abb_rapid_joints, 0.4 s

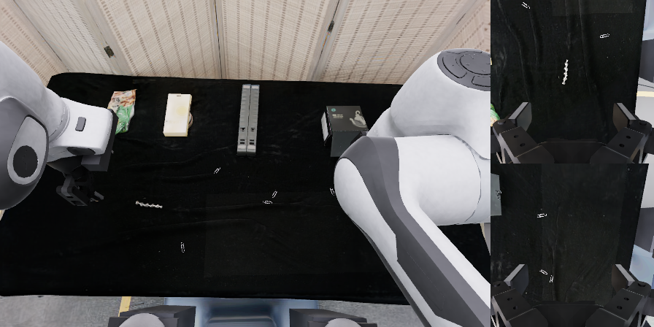R joints 3 -39 2 -155 0 115 44, 329 -220 298, -1 -2 -100, -100 -9 2, 85. L joints 2 -41 4 -153 1 113 49, 330 281 321, 1 -2 -100, -100 -1 -1, 85. Camera 129 7 842, 40 0 -91, 2 -100 1
T_ROB_R: MoveAbsJ [3.4,-39.1,1.8,-154.9,0.5,114.9,44.4], vmax, fine, tool0;
T_ROB_R: g_MoveTo 85.0;
T_ROB_L: MoveAbsJ [2.3,-41.1,3.8,-153.1,1.3,112.5,49.2], vmax, fine, tool0;
T_ROB_L: g_MoveTo 84.9;

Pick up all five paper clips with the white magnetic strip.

T_ROB_R: MoveAbsJ [8.5,-35.5,5.2,-155.4,3.1,119.1,43.3], vmax, fine, tool0;
T_ROB_L: MoveAbsJ [5.2,-42.2,8.0,-153.5,4.6,111.8,54.3], vmax, fine, tool0;
